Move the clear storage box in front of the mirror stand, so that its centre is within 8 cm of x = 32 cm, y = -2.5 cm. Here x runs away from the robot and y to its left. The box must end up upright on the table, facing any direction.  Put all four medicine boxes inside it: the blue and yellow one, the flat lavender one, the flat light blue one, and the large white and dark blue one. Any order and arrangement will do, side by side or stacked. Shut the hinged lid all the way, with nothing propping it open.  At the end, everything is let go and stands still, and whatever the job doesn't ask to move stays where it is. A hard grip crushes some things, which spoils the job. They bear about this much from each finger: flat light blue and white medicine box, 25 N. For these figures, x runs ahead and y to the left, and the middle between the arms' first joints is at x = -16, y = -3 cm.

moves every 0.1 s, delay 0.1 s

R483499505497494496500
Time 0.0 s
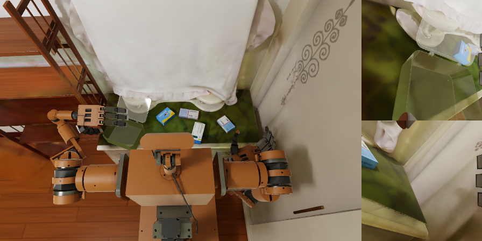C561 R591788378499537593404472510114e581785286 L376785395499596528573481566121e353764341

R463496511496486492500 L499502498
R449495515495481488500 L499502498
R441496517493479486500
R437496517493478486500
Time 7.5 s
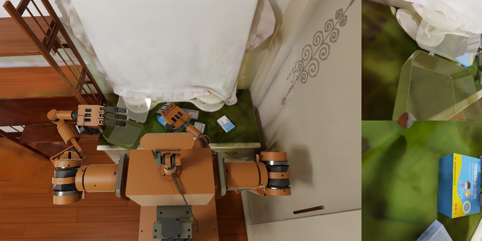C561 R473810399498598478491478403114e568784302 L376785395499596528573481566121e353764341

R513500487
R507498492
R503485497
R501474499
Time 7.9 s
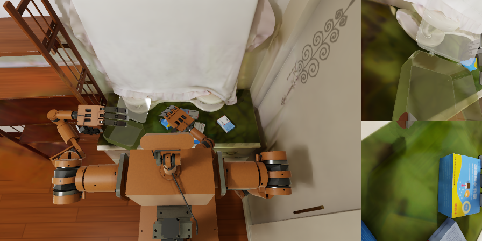C561 R477808395499597477491477403114e571785299 L376785395499596528573481566121e353764341

R500475508506496496494
R501478517513492491494
R503486521516489487494e517499539
R504493524517488484491e518496544
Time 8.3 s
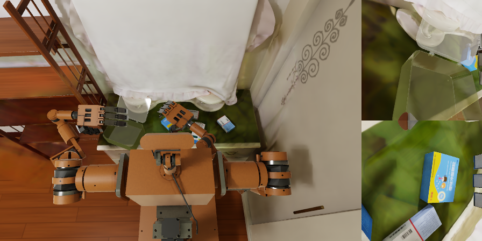C561 R478798401511599494500494400099e573784307 L376785395499596528573481566121e353764341

R504497523516489482494
R504498524517489482492
R505499523516489482500e521487546
R505499522515489482500
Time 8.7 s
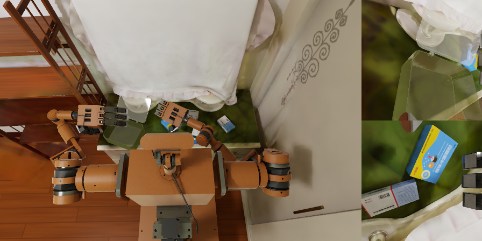C561 R479797410535591523518517403092e580781325 L376785395499596528573481566121e353764341

R505499518513491485500
R504500514509494489500
R502500508505497495500
R501500502
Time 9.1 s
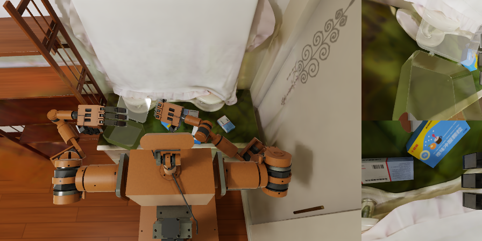C561 R480797416546580539531526409091e584777336 L376785395499596528573481566121e353764341

hold
hold
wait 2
R498508503499502499500
R498516506499505499500
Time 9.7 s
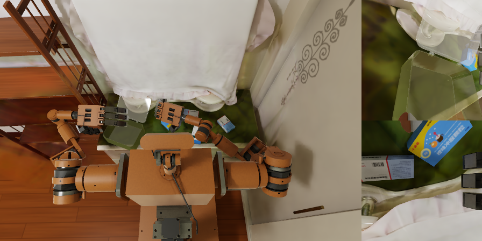C561 R480799417547580538530526408091e584777336 L376785395499596528573481566121e353764341

R499517504500503500500
R499516500
R500514500500500500494
R500512501500500500494
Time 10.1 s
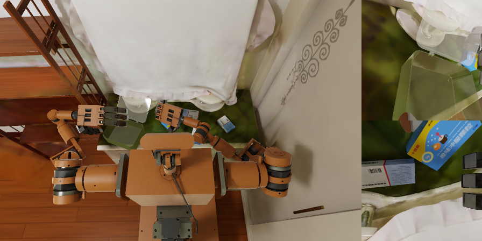C561 R480805418548580537528526408084e582778334 L376785395499596528573481566121e353764341

R499507501500500500487
R498502501499500500485
R498501502500500500487
R498502502500500500485
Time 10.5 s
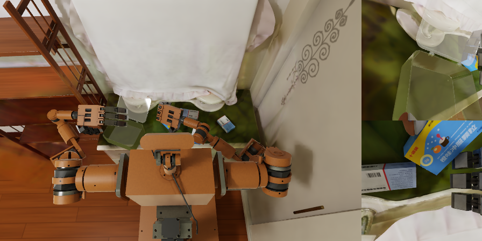C561 R480808419548580536528525407053e582778334 L376785395499596528573481566121e353764341

hold
hold
R500491500
R500482499
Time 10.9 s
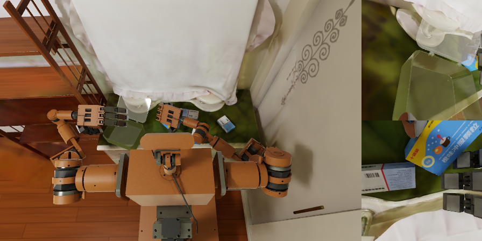C561 R480808419549580536528524407054e582777335 L376785395499596528573481566121e353764341

R501475497
R500469495
R500482497
R500496500
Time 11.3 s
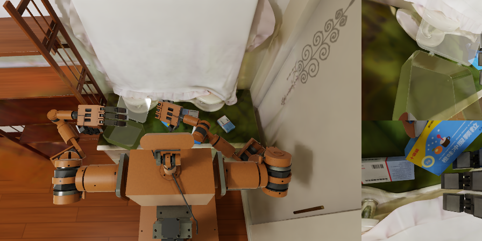C561 R479797417548580537528526408054e581777336 L376785395499596528573481566121e353764341

hold
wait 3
R501498498499495499500 L497499492498497503493
R502496497498489498500 L494498484495493505493
R505493498498486498500 L500496482491493510500
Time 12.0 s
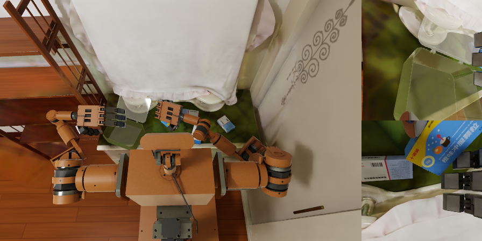C561 R479797417547580538536523409054e585773341 L374784391494597524570487570116e353766338

R505491496497485499500 L507493481488495514500e495511478
R507491495497485499500 L513492482488495516500e492508481
R508491494497485500500e517484516 L517492481487496517500
R510492492497484503500e513492506 L518493483487497517500
